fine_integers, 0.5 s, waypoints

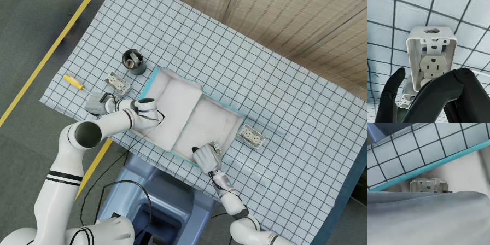R 306 -51 62, -17 5 -98, 42 91 -2, 59, tips -22 86 127, -37 133 142, -31 78 85, -43 79 67, -60 77 59. L 318 406 48, 23 4 -97, -20 98 -1, 79, tips 14 80 134, 27 145 147, 30 81 88, 41 81 70, 55 84 57. Camera 346 61 905, 6 3 -100, 45 -90 0
30595,-5116,6200,-6435,-28972,-237,5906,-2241,8558,12668,-3686,13318,14181,-3130,7792,8479,-4317,7920,6697,-6040,7707,5930,31816,40599,4775,-2973,28910,264,7878,1398,8035,13408,2727,14527,14732,3021,8082,8782,4086,8084,6983,5491,8372,5673

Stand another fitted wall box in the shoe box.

30419,-5066,4856,-6507,-28886,-155,5947,-2263,8500,12728,-3686,13377,14184,-3130,7792,8478,-4317,7920,6697,-6040,7707,5930,31600,40694,4416,-2967,29023,310,4165,1304,8428,13025,2922,13509,14726,3021,8083,8781,4086,8084,6982,5491,8372,5673
